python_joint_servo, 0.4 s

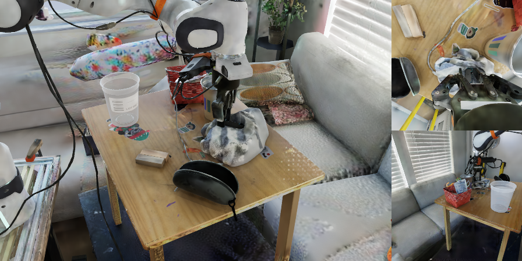R joints 5 16 -3 -100 1 117 36, 639 21 64, 0 0 -100, 56 83 0, 42. Camera 417 -823 647, 13 80 -58, 99 -16 0
arm.servo_j([0.082, 0.287, -0.055, -1.744, 0.012, 2.040, 0.621])
arm.gripper.move(0.042)

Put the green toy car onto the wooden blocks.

arm.servo_j([0.079, 0.331, -0.053, -1.760, 0.013, 2.099, 0.612])
